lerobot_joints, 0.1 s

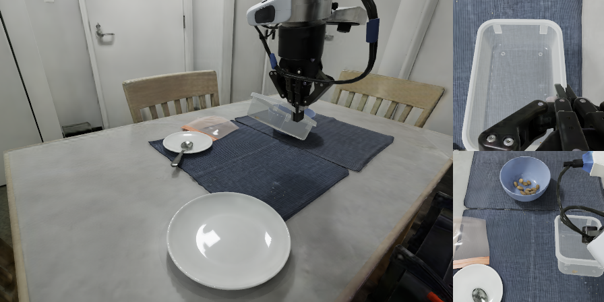R joints -16 2 31 -142 -17 138 -60, 442 86 165, -3 -20 -98, -100 5 2, 5. Camera 183 504 323, 66 -59 -47, -65 -76 5
{"j1.pos": -16.3, "j2.pos": 1.6, "j3.pos": 31.4, "j4.pos": -141.9, "j5.pos": -17.4, "j6.pos": 138.0, "j7.pos": -59.8, "grip.pos": 5}

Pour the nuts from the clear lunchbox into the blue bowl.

{"j1.pos": -9.1, "j2.pos": 12.7, "j3.pos": 32.0, "j4.pos": -133.4, "j5.pos": -37.5, "j6.pos": 127.4, "j7.pos": -40.0, "grip.pos": 0}
